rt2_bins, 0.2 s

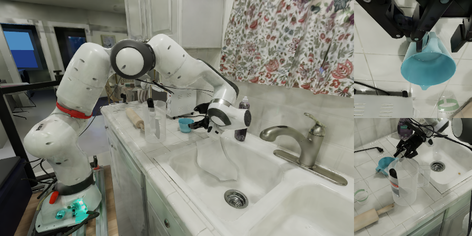R 586 106 269, -18 89 -42, -98 -20 -1, 45. Camera 123 -612 658, 41 83 -38, 89 -45 0

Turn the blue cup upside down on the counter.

0 127 131 127 128 128 128 126
